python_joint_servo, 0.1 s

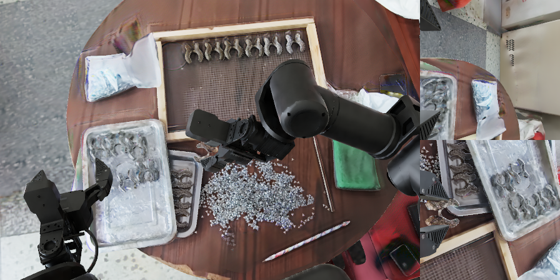R joints -45 -34 43 -113 -90 88 -32, 412 -50 78, 24 33 -91, 82 -57 1, 38. L joints 4 9 6 -146 0 81 -15, 481 237 139, 81 -10 -58, -14 -99 -2, 108. Camera 165 46 1031, 27 -11 -96, -37 -93 0
right.servo_j([-0.778, -0.600, 0.759, -1.970, -1.572, 1.528, -0.564])
right.gripper.move(0.038)
left.servo_j([0.063, 0.160, 0.104, -2.548, -0.009, 1.422, -0.269])
left.gripper.move(0.108)

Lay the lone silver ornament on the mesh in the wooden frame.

right.servo_j([-0.873, -0.517, 0.794, -1.717, -1.788, 1.443, -0.860])
right.gripper.move(0.025)
